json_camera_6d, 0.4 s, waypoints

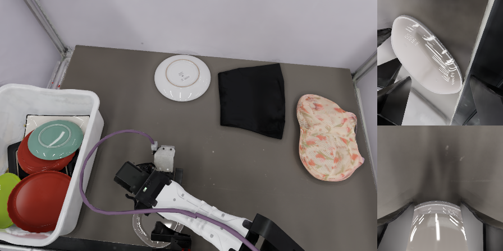R -82 202 735, 3 4 100, 99 10 -3, 69. L -79 318 676, 5 -25 97, -7 96 25, 87. Camera 770, 1 -41 -91
{"right": {"position": [-0.082, 0.202, 0.735], "rotation": [0.102, -0.994, 0.037, 0.995, 0.101, -0.029], "gripper": 0.069}, "left": {"position": [-0.079, 0.318, 0.676], "rotation": [0.996, 0.084, -0.028, -0.074, 0.964, 0.254], "gripper": 0.087}}

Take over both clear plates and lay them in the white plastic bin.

{"right": {"position": [-0.075, 0.220, 0.726], "rotation": [0.072, -0.992, 0.103, 0.997, 0.068, -0.043], "gripper": 0.068}, "left": {"position": [-0.079, 0.318, 0.677], "rotation": [0.996, 0.085, -0.028, -0.075, 0.964, 0.255], "gripper": 0.088}}
